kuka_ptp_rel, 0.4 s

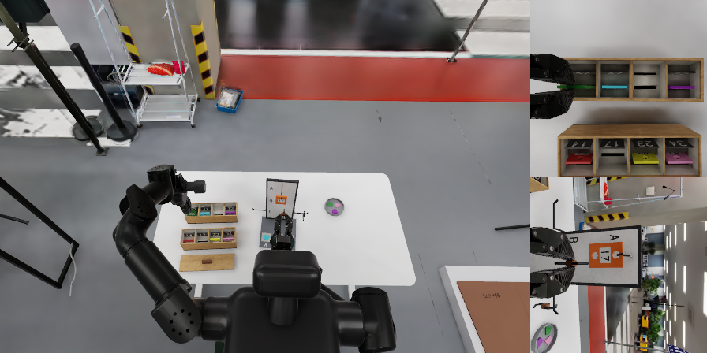R joints -6 -22 56 -132 -24 26 -70, 426 -18 251, 99 -4 -16, -5 -100 -1, 10. L joints -112 46 -150 -70 43 5 -51, 515 413 104, 2 -9 -100, -100 -8 -1, 5. Camera -123 37 1324, 57 2 -82, 4 -100 0

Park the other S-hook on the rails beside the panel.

R: PTP_REL {A1 4.05, A2 -4.89, A3 -1.20, A4 5.89, A5 2.74, A6 -11.83, A7 5.02}
R: GRIP(0.0)
L: PTP_REL {A1 1.15, A2 -2.86, A3 -0.37, A4 -1.33, A5 0.02, A6 4.40, A7 2.16}
L: GRIP(0.0)
